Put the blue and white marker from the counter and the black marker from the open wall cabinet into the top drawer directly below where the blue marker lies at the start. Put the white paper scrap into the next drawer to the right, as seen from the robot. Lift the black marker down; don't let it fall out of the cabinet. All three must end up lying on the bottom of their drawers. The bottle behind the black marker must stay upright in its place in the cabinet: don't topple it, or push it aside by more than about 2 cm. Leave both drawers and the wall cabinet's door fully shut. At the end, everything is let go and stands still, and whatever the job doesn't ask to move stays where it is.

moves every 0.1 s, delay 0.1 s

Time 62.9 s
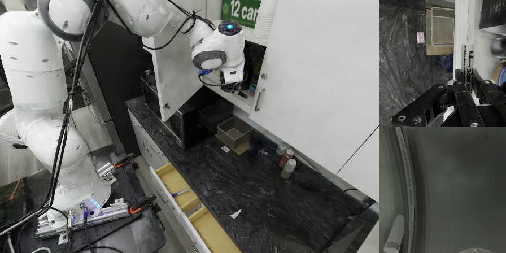C542 R550616440524587542570454555016e432521368

R451487460496495500490
R457489465496496500490
R456487464494493498490
R455487463492490497490
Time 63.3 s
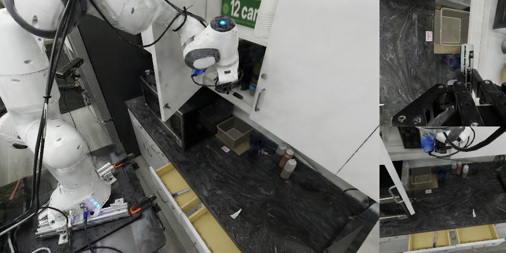C542 R542612431523589540567455560016e426516359

R453487463491488496490
R451485462490486495490
R449484461489484494490
R454487466491486496490
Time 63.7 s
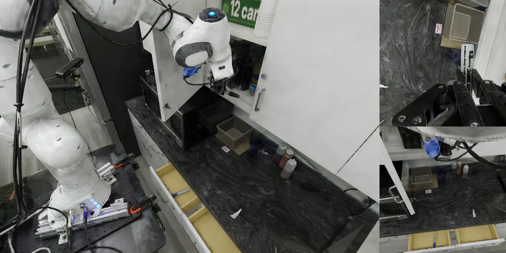C542 R534607422525591534554458572016e418512349

R453488465490486496490
R453488463489484496490
R458491466490486496490
R457489465489485495490
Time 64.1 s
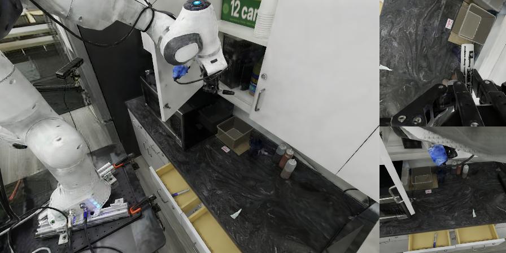C542 R527603415526592530543461582016e411511340

R455488463488484495490
R459491467489486495490
R458489465489485495490
R456489463488484494490
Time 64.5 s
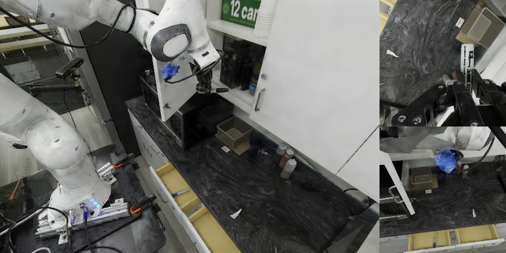C542 R518598407528593524526469591016e401511330

R461492466489486495490
R457491468488485494490
R454491468487483493490
R460494474489487494490
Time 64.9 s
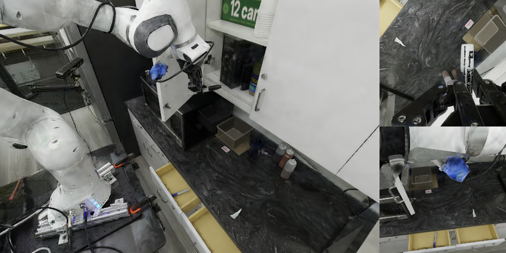C542 R509594399531593519510477597016e391514321

R456494476489486493490e455520470
R453494478487484492490
R461497480488487493490
R457497484488486493490
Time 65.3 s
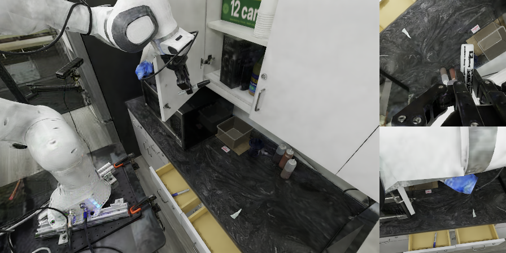C542 R500590396534593515496485599016e383517315

R455497486487485492490
R461499488489487493490
R457498490488486493490
R454498492487485492490
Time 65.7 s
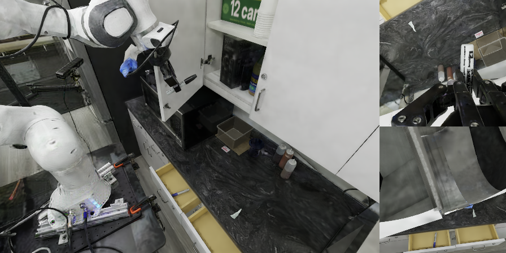C542 R488587395539591511480497598016e373523309

R459499494489487493490
R457498495489486492490
R455497494488484492490
R462499493489486493490
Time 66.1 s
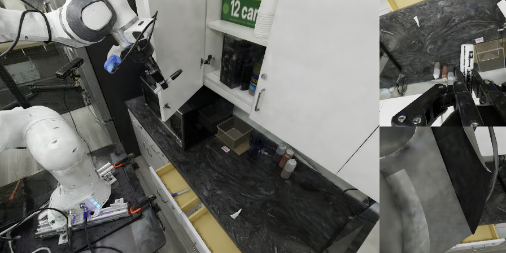C542 R476585396544590507466509594016e368529303

R460498495488485492490
R459497496488484491490
R465499495489487492490
R465499501489487491490
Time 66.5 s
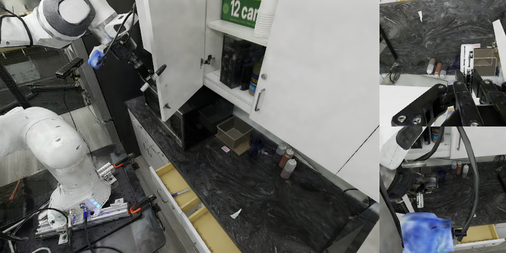C542 R464583398549587506453521586016e366535296

R465500506488486491490
R468501508489487492490
R470502515489487492490
R472502520489487492490
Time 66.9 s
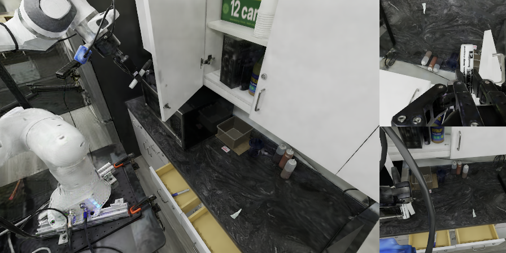C542 R454582403555584505444532576016e367537293

R473502525488487492490
R481502519491491495490
R493501525490491495490
R504500532490490495490
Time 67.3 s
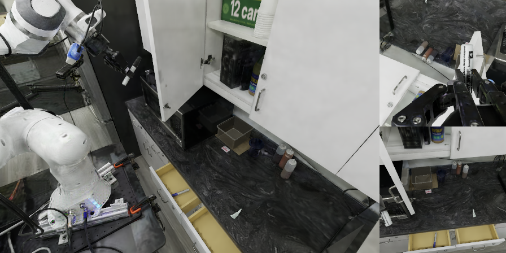C542 R446582410559580506437542566016e369534294

R510500540489489494490
R520500544490489494490
R528501545490490494490
R536500543491490494490
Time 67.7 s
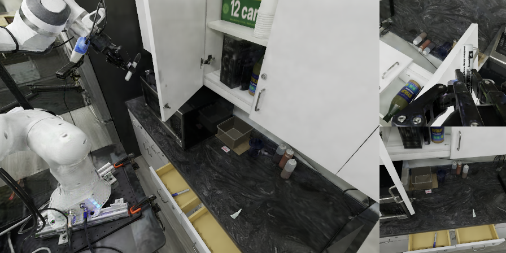C542 R447582420562578506433549556016e372528301

R532499533493493495490
R535499530493493495490
R538497530493493494490
R539496530494492494490
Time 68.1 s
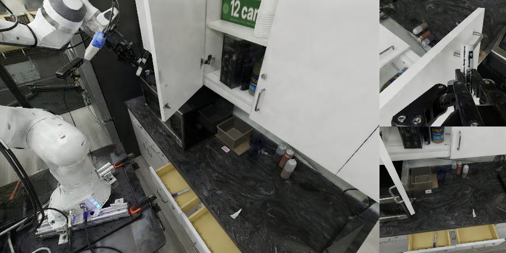C542 R456583432565576506431556545016e377519314

R543497516495494495490
R545498502496495497490
R548498488497493498490
R549497480497491498490
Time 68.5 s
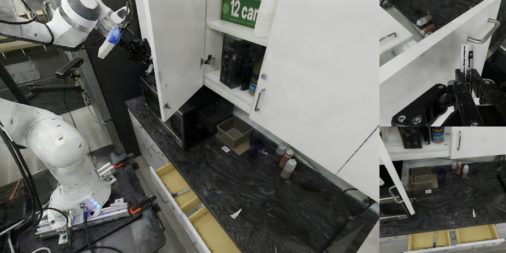C542 R466583436566575506430559539016e380516321

R548497475497489498490
R536499477497491498490
R536500476497490498490
R536500476497488498490
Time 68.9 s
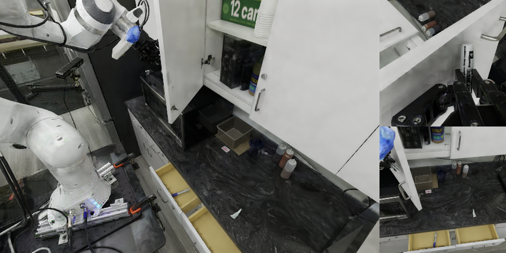C542 R479582431564576509426559531016e383516320

R540501474497487498490
R532501477498490498490
R535501478497489498490
R536502481497488498490
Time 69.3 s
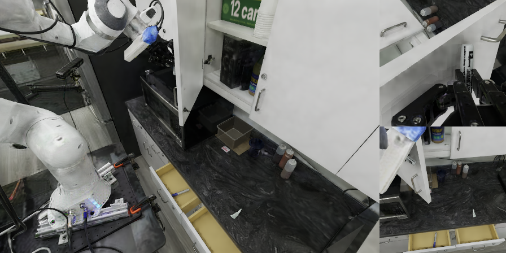C542 R491581426563577514422559521016e386515319

R541503482496487498490
R533504486497490498490
R536505489496489499490
R540504492496488498490
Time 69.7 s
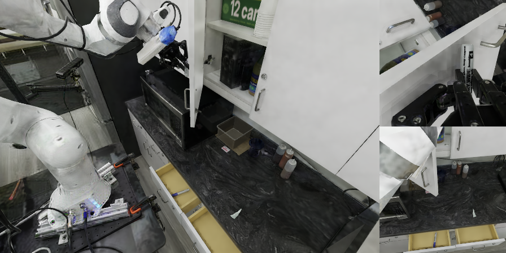C542 R501581421561577519421560511016e389515318

R546502494496487499490
R538503497497490499490
R539503500496489499490
R540503505496488500490
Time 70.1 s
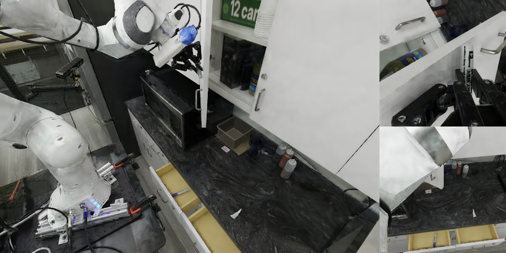C542 R514581418560577522421561500016e395514321

R544503507496486500490
R536503507498489500490
R539503508497489500490
R540503510497489500490
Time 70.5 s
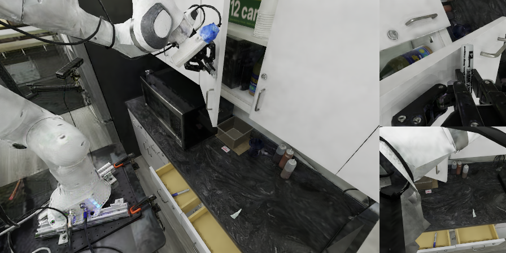C542 R525581418557578525422561489016e402512325

R545503512497487500490
R537503512497490499490
R540503513497490498490
R541503516497489498490
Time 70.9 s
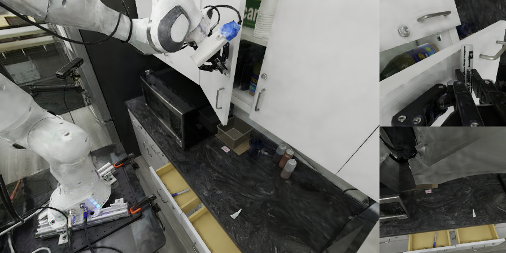C542 R536581420555579529423561479016e410512330

R546503517496487498490
R537502514497491498490
R539502515496491497490
R539502517496490497490
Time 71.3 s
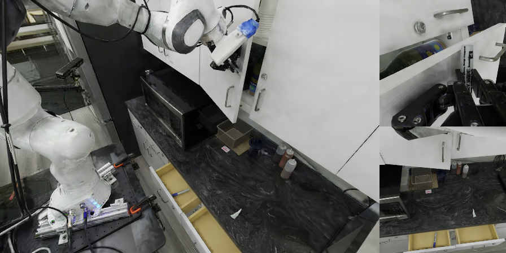C542 R547582423551579533426560470016e416512339

R536502516496491497490
R536501516496492497490
R532501515495493497490
R528501513495494498490
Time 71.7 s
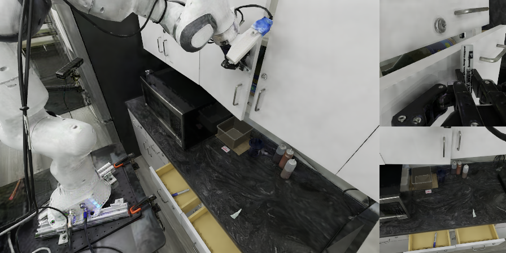C542 R556582428550578537431562462016e420513351

R520501509495496499490
R517501506496497499490
R514502503497497500490
R513502502497497501490
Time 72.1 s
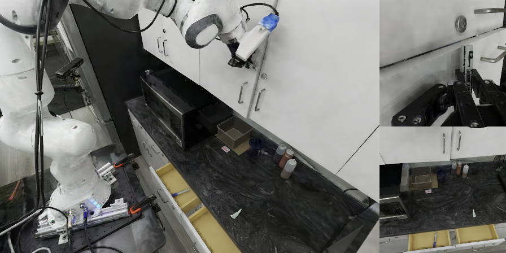C542 R562582431550578537435563457016e422515360

R510502501498497501490
R509502502e508504508
R508502503
R507502503
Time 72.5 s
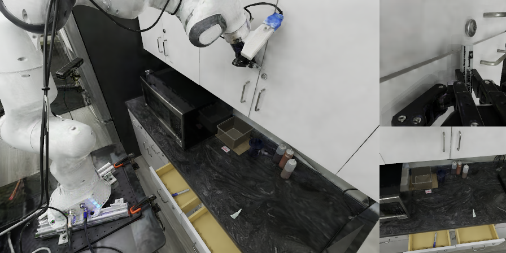C542 R565582432550578538436562455016e424516363

R507502504499499502490
R507501504
R507501504
R507501504
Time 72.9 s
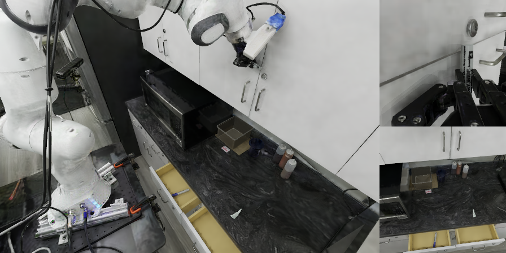C542 R565582432548579538435561454016e425517364

R507501504
R507501504
R507501504
R507501504
R507501504
R496511500499503501490
R485520497500506504490
R473529493501509506490
R473526492501508506490
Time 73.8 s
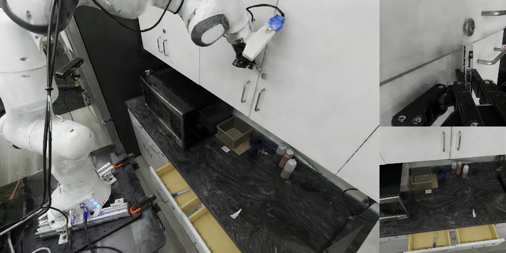C542 R563585432547581537432559456016e424516364

R467528490502509506490
R463529489503511507490
R459533488504512508490
R464527490504510507490
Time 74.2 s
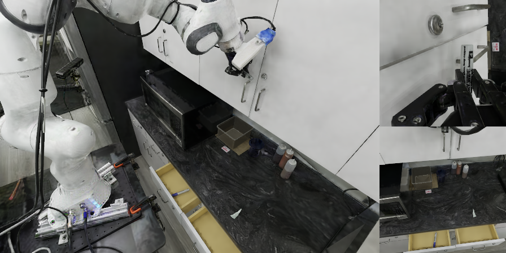C542 R557594430545583532425555464016e423516362

R465530492505511507490
R466534494505513507490
R464539495505515508490
R463542496505516508490
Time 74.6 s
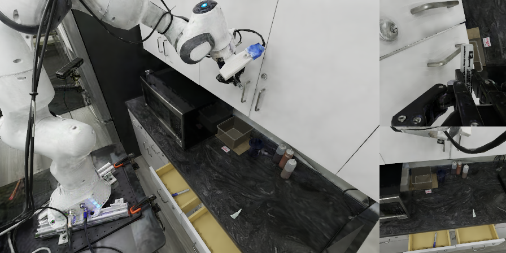C542 R549604429543585530417550475016e421515360

R464543497506516508490
R465542497506516507490
R466542496505516507490
R467543497505517507490
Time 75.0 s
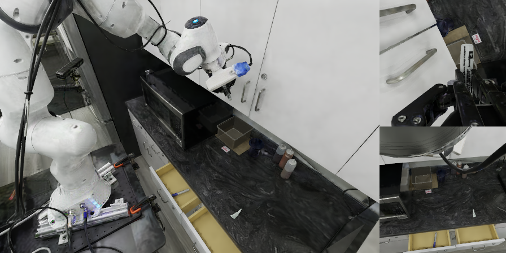C542 R540616429540588527410543492016e421515361

R469543497504517507490
R470544497504517507490
R470545498505518507490
R471544499505518507490
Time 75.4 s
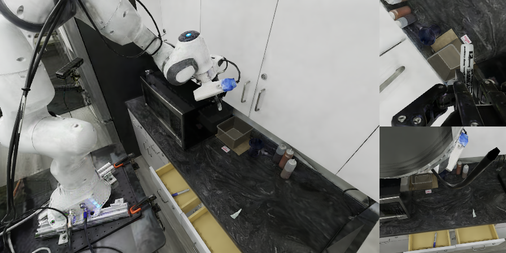C542 R532629428537590524407536508016e420516364

R471545500505518507490
R471545500504518507490
R471544500504518507490e503507517
R472544498503518507490e505508517
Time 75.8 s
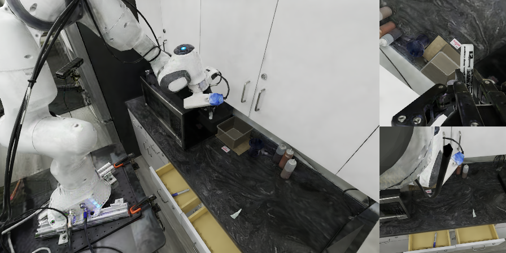C542 R524642429533592522407527525016e420518370

R473544496503518507490
R474542495503518506490
R474542495503519506490
R473542496503519506490
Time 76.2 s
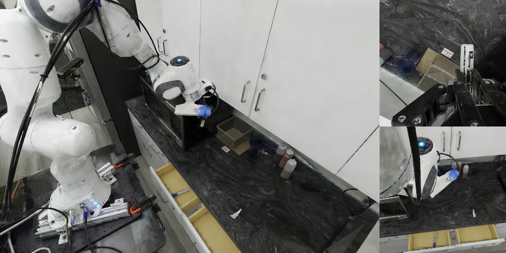C542 R517653429529594520410520539016e422520376

R474542495502518506490
R474542495502518506490
R475542494502519506490
R476540495502519506490
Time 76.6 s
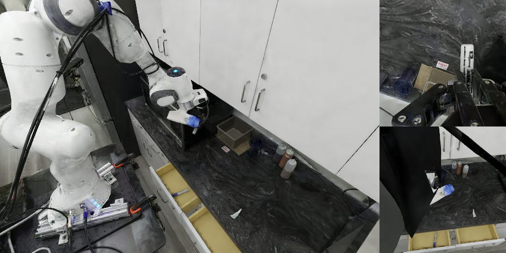C542 R508668429524595517418511556016e424525383

R476540495501519506490
R477540496501519505490
R479539498501518505490
R479540499501518505490
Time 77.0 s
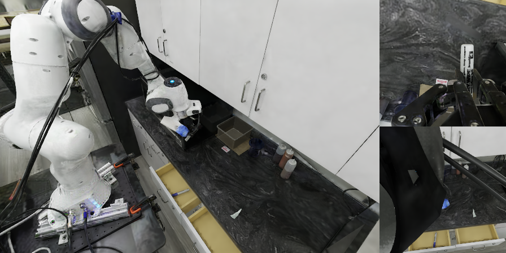C542 R499680427520597514429504570016e426530389

R480540498501519505490
R481539498500519505490
R481540498500519505490
R481540499500519505490e519524515
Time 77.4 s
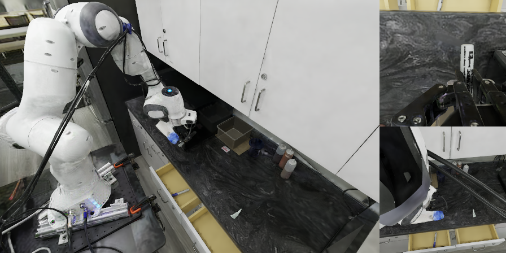C542 R492691427515598512440499580016e430535394

R482540499500518505490e520525513
R482540498500518505490
R482540497499519505490
R482539498499519505490
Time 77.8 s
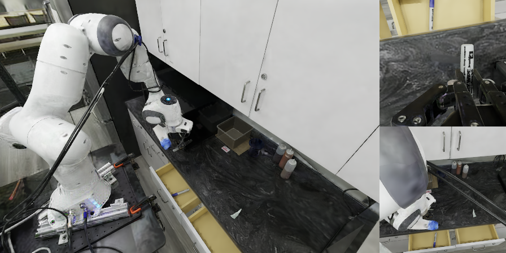C542 R484704427509599510455495589016e435543398

R481540499499519505490
R480540500499519505490
R482540499499518504490
R483540498499518504490e521533507
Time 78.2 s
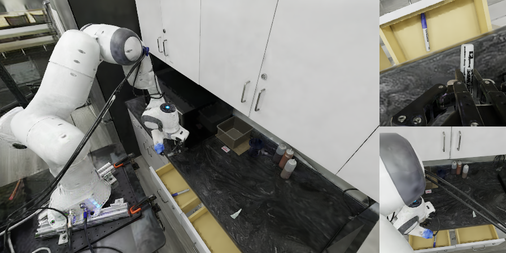C542 R476717426502600508474493596016e439553403

R482541497499519505490
R483540497499518505490
R484541497499518505490
R484542498498518504490
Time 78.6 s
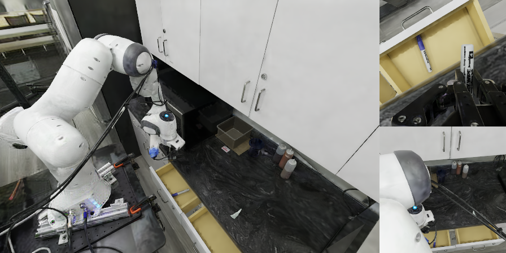C542 R469728426497600507490492599016e444561405

R484543498498518504490
R487546498498515503490e519546502
R489548498498513502490e519549500
R493548498499512502490
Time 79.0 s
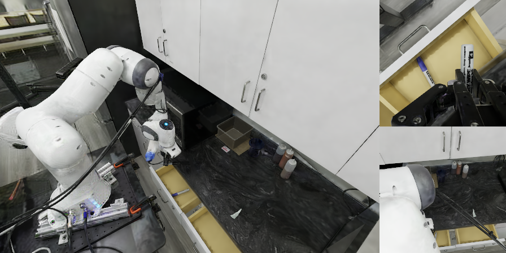C542 R461742426491599508507493600016e449574406

R498549498499509501490
R502550498499506500490
R505546498498503499490
R505547499498502498490
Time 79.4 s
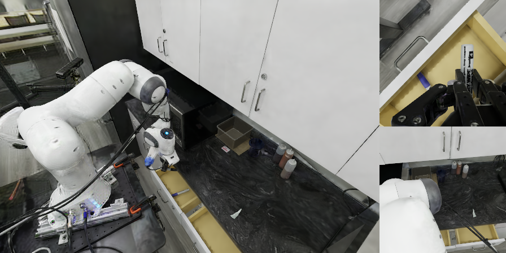C542 R459756426488599509516493599016e453588405

R506548499498501497490e492548505
R508545500498500497490
R510547500498499497490
R512549502498498497490
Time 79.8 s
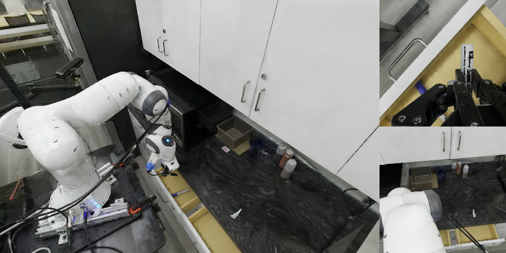C542 R460769426489599509518493598016e452601405

R510538502498498497490
R510536503498497498490
R510534504498497498490
R510526503499498498490
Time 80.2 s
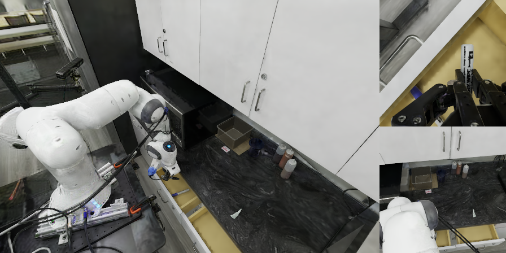C542 R461779427489599509518493598016e449610406

R508525502498498498490
R506523500
R506522500498497499490
R505516499498497499490
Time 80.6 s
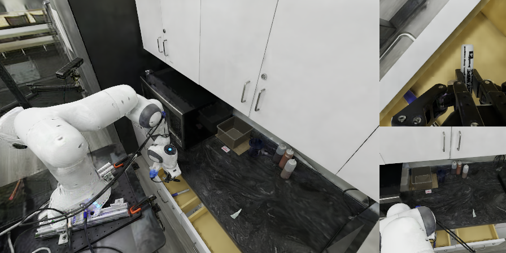C542 R462786427490599509519493598016e445617406

R504514499498497499490
R504512499498498499490
R504511499
R504511499498497499490
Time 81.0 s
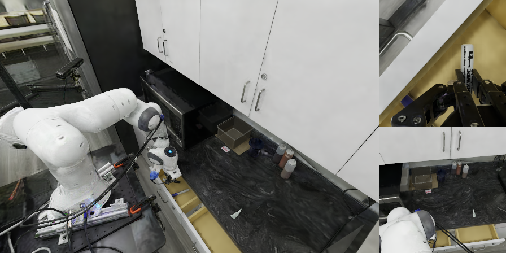C542 R462790428490599509519493598016e443622406

R504511499498497499490
R503511499498497500490
R503509499498497500490
R503506498498497499514
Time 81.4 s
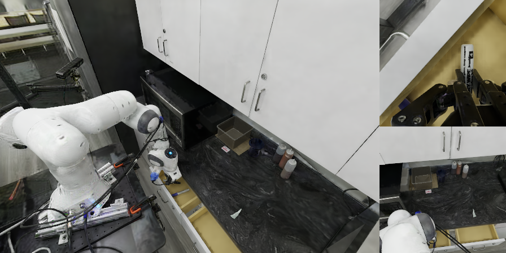C542 R462793428490599509519493598016e442625405

R503503498498497499514
R503501498498497499514
R503500499498497499506
R503500499498497499500
